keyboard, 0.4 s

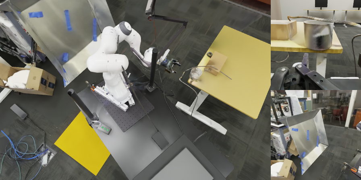R 378 1321 895, 86 3 -51, -51 -1 -86, 87. Camera 1280, -1 89 46, 100 1 0

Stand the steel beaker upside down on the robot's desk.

> d12 f1 s4 q1 l1
